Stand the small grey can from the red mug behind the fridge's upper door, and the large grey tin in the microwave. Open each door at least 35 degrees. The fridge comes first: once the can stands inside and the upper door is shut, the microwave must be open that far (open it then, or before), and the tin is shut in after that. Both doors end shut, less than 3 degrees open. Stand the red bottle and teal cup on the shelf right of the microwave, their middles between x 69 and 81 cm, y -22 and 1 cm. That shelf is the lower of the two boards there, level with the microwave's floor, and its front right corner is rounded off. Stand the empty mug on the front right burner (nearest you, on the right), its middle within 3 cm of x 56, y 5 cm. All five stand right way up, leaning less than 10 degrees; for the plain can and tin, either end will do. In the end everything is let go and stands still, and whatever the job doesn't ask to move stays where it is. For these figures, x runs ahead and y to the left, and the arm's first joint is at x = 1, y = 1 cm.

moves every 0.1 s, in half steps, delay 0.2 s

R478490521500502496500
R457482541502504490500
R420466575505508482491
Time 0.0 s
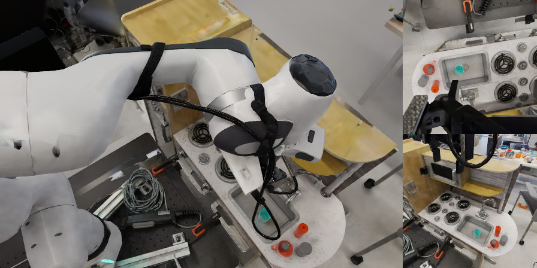C560 R525660318489599505454490588088e416576280

R390452602507510475491
R365444615510512469487
R353440618511514466495
R350444615513514466490
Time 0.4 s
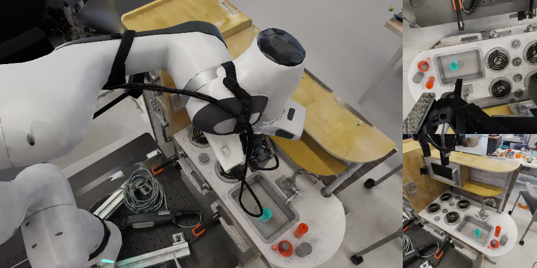C560 R515655331497600506455494589078e407577277

R352448610514514468495
R355454608514514468490
R359460606514514468495
R359468606514514468492
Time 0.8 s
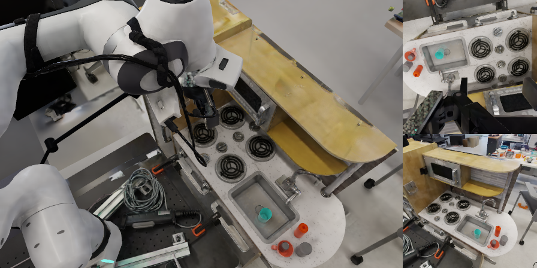C560 R493645351513599510459497591067e390583270

R361474606512514468500
R360484604512512468493
R359490602512510468500
R358502600512508468500
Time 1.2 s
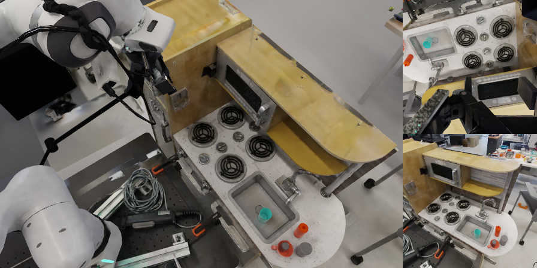C560 R471640369530595513463499593059e378590265

R358510598510506469500
R359524596511506471500
R359532597514504472500
R376558601514506472500
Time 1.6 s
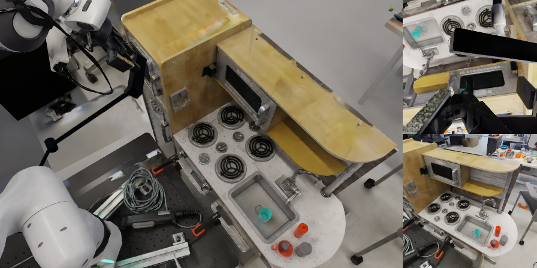C560 R449641385545588516464501593056e371595264

R395580604514506472500
R442612600511508475500
R480634598510510478500
R524650588508510483494
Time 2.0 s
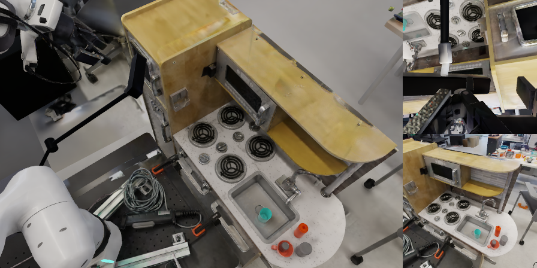C560 R429653399558579521465501594056e364599270

R548660579506510489494
R564658566506510493494
R569652557505508496500
R555620545505506498500
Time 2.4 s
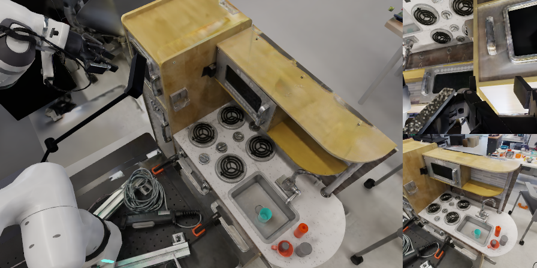C560 R433676411566572520469502595050e358603286

R542594536504506498500
R520554526
R504524520
R497506517
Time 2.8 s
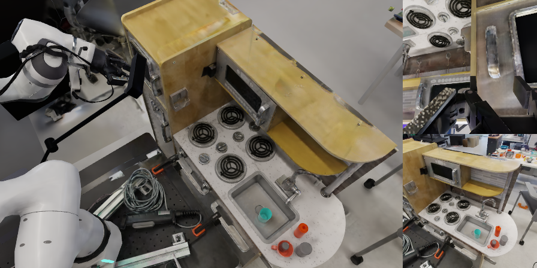C560 R442693415568571518472502596049e357605300

R494500516
R495500513
R497502512
R499502512
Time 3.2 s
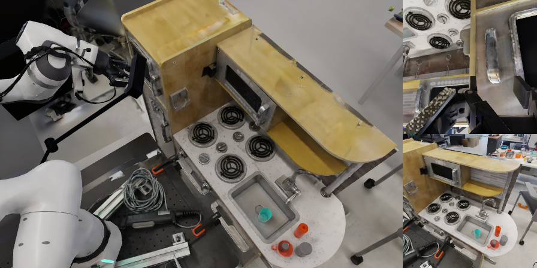C560 R441694416568571518472502596049e357606302

R501502508
R504500505
R505498502
R503498501
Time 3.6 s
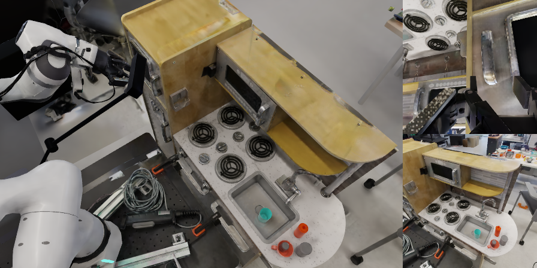C560 R441694417567571519473500596049e357606302

hold
hold
hold
hold
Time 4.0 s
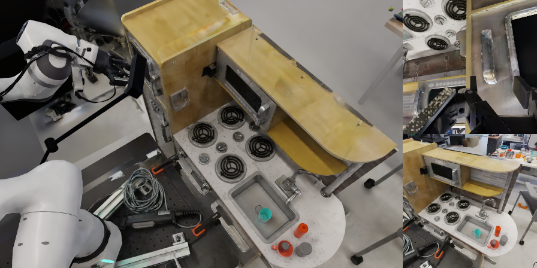C560 R441694417568571519473500596049e357606303

hold
hold
hold
R515516504
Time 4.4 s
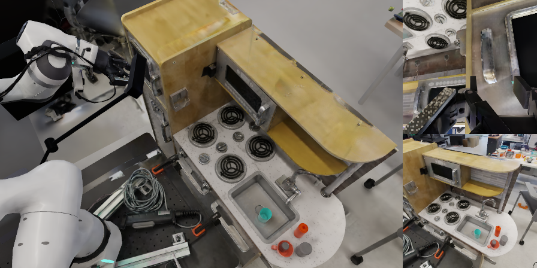C560 R441694417568571519473500596049e356607303

R530534509
R552554514
R566566516
R564560515
R552550514
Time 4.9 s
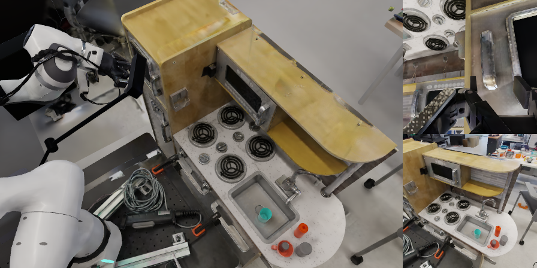C560 R446700419568571519473500596049e357608309

R529528511
R509512511
R498502510
R492498508
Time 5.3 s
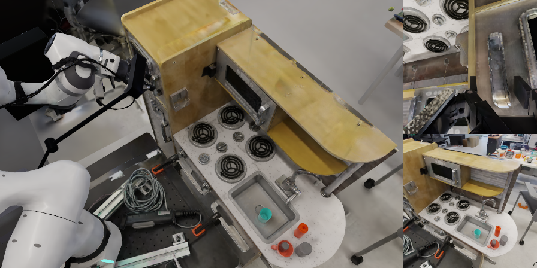C560 R454707419568571518474500597049e359610317

R494498507502496499460
R495496504502496499460
R497498503500496500460
R498498501500498500464
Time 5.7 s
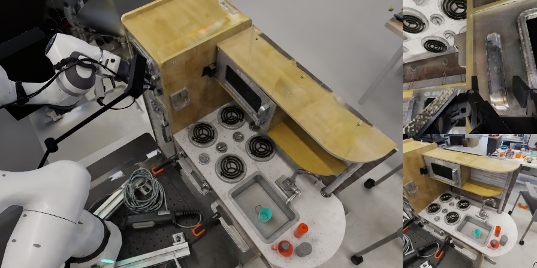C560 R453707420568571519473500596036e359611317

R499498498498498501474
R498500496498498501475
R498498496498498501475
R498498496498498501475
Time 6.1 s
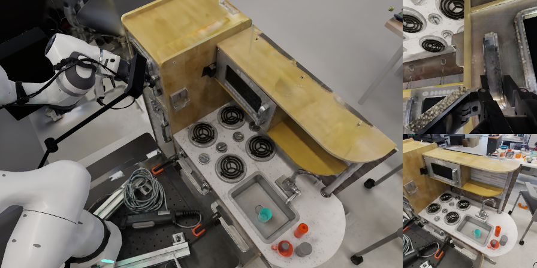C560 R453707421568570520473499596025e359611317

hold
hold
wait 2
R475498487500506500490
R448498477500510500490
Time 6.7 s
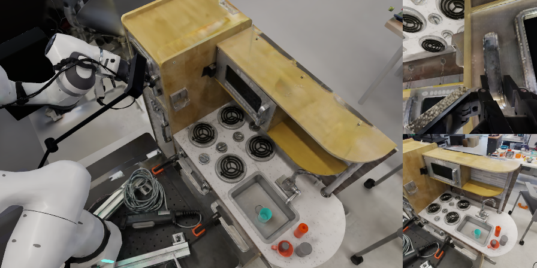C560 R453707421568571520472500596025e358611316

R410498465500518500490
R380496461501526497490
R360496470503530497490
R354496482502532495490
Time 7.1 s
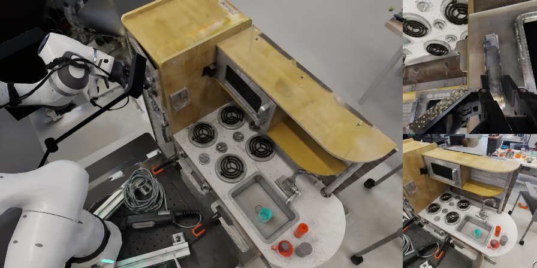C560 R444707417568572516477501597024e356611311

R355496499502532495490
R359494512502534495490
R364494528502534495490
R365494540502534495490
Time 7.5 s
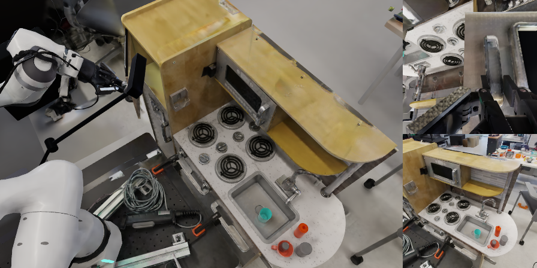C560 R422706414569572507489501599024e351615304

R369494556501536493490
R375494569501538493490
R383494582503538492490
R388494593504536494490
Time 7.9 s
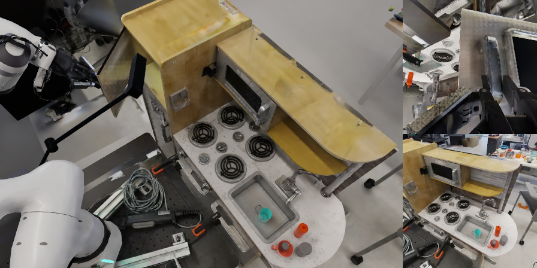C560 R403706420569572497503502600023e349622309

R406494590504528494490
R428494584504524494478
R454496564504516494478
R471496548505510496478
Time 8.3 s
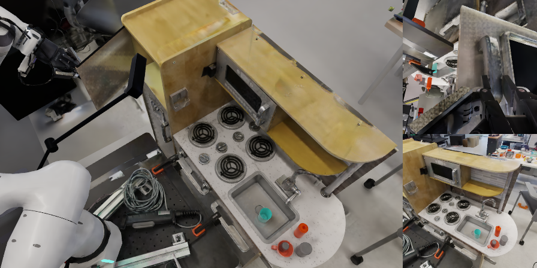C560 R389706429569571486517503599022e350630321

R485496535506506495490
R494496527507506497490
R501496522507508497526
R503496521507508497526
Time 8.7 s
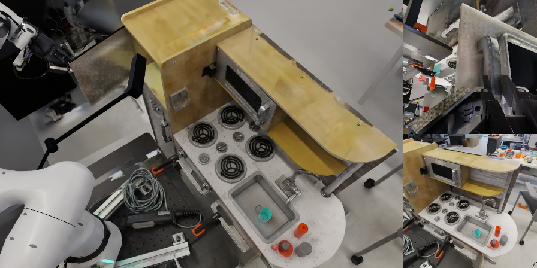C560 R385706432569571485518503598020e351634327

R504496520507508497526
R505496511503506497517
R500496500501504497508
R498494495
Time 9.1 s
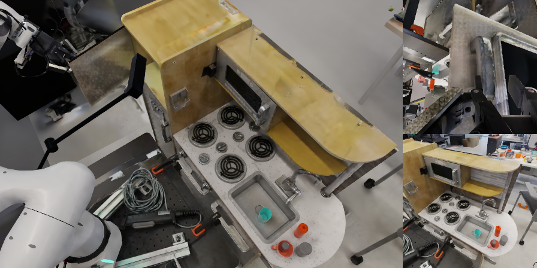C560 R386706436569571486520500598046e352635329

R495494494
R497494493
R501496493
R501496493
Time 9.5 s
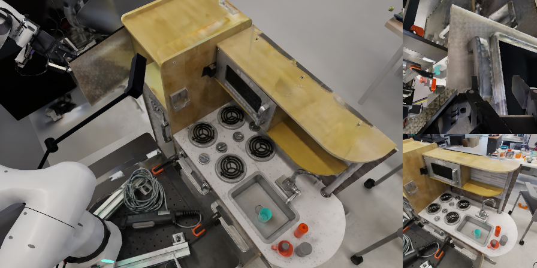C560 R386706436569571485521500598046e353635330

R501496493
R502496495
R488482499
R477468502
R457452506
R445436514
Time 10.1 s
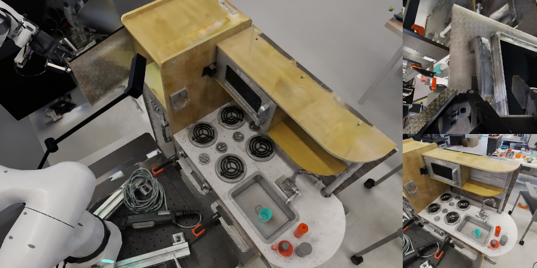C560 R385705435570570485521500598046e353635330

R448440516
R458450519
R479468518
R494482516
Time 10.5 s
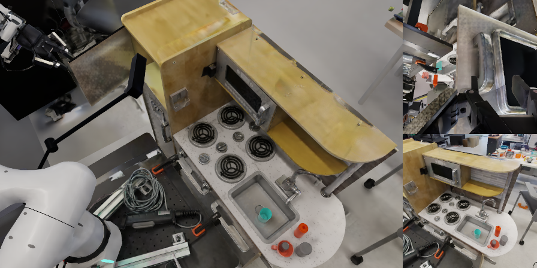C560 R376697435570569485520500598046e353635330

R501490513
R502494510
R500496509
R500498509
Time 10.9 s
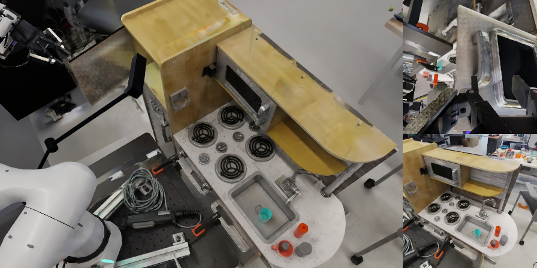C560 R376695436570570485521500598046e354635332

R498500505
hold
hold
hold
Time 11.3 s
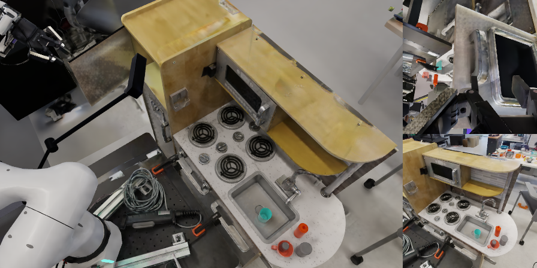C560 R376695437570570485521500598046e355635333

hold
hold
hold
hold
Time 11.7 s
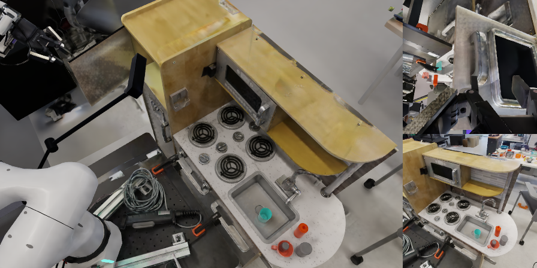C560 R375695437570570485521500598046e355633332

R510472489502498504500
R520444480501496508500
R540402462502492514500
R555370447503486523500
R575358432502480530500
R590362421499478533500
R606380414498476536505
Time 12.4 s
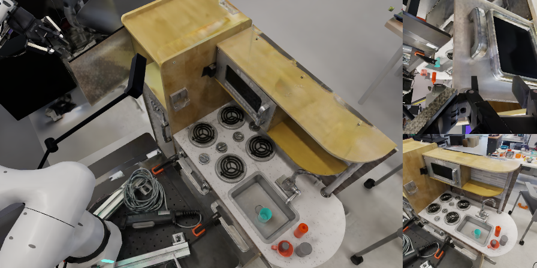C560 R382676434567573490518497598046e355624324

R619400414497472538505
R634422417497470538506
R639438419497468538500
R647456422495468537500
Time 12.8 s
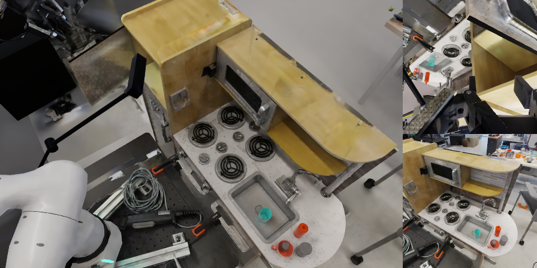C560 R399654424557582496510498599051e360605308

R650468429497466537500
R654484434496464535500
R659492438497464532500
R660506436498460529500
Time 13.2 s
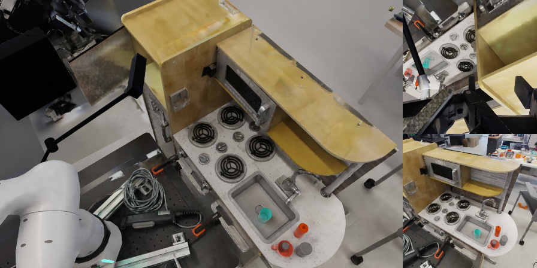C560 R423643414542591501498500600052e371592296

R660514436498458525500
R656526428498454521500
R652536424498452516500
R645548418499450512500
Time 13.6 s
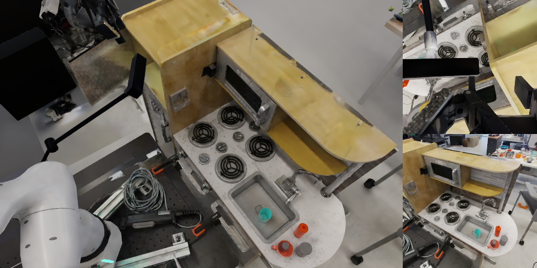C560 R449642404528596504482501598052e382585291

R641558413500448509500
R634572408502444504500
R628582404503442501500
R618594402505440496500
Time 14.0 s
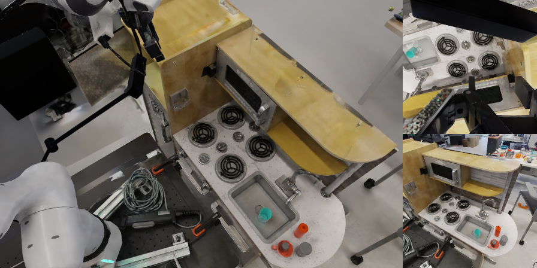C560 R473648391519598508460500592052e390581288

R611602400506440493500
R601610398508438492500
R596614396509440491500
R590618397511442491500
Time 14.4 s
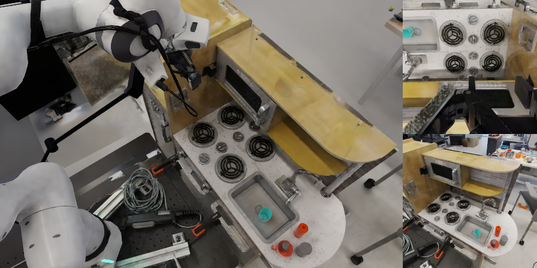C560 R493661377517598514437500577052e396579285

R586620398513446490500
R583622402516450491500
R581624403517456490500
R580624405518462492500
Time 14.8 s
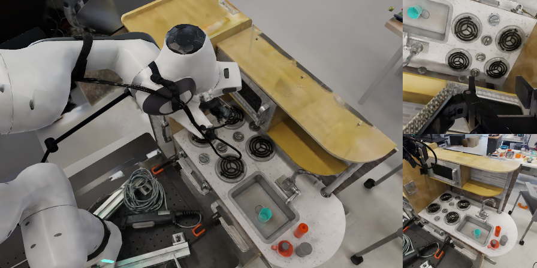C560 R509678360515597521419500558052e406577283

R579622406517466490500
R578620409517472490500
R578618409517478488500
R578616409514484487500
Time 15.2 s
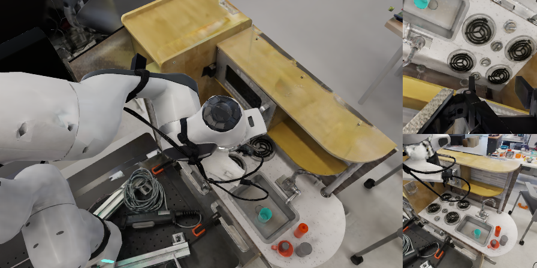C560 R522696345513594532410497543052e421576285

R584612408513488485500
R590618401511492486500
R592624396511496486500
R594630391512500488500
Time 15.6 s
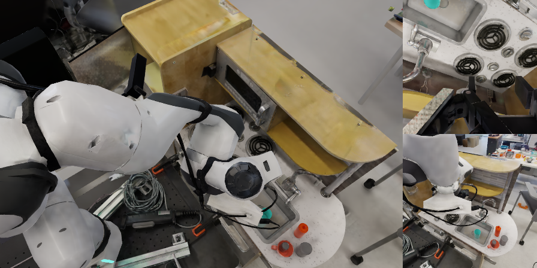C560 R533712331514590542408497538052e438579291

R595634383514506487500
R595636379516508486500
R594636377516512486500
R593636375516512486500
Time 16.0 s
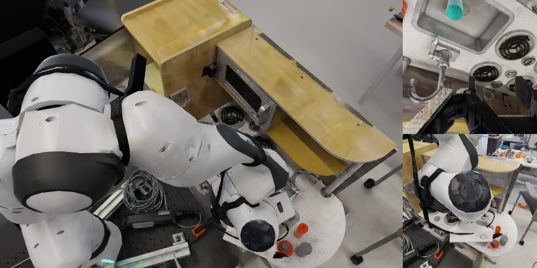C560 R545730316519585550408497540052e458588298

R594636377513514485500
R590630381513514485500
R586626388511514484500
R571602409509510485500
